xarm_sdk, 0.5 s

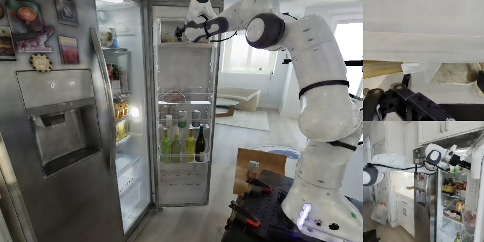R 788 -396 1495, 68 -60 -43, 67 75 1, 88. Camera 73 629 1342, 55 -78 -30, -81 -58 2
arm.set_servo_cartesian([788.0, -395.9, 1495.5, 179.1, 64.7, 137.4])
arm.set_gripper_position(850)

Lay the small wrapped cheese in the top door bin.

arm.set_servo_cartesian([797.5, -399.1, 1494.5, 180.2, 65.1, 139.8])
arm.set_gripper_position(848)
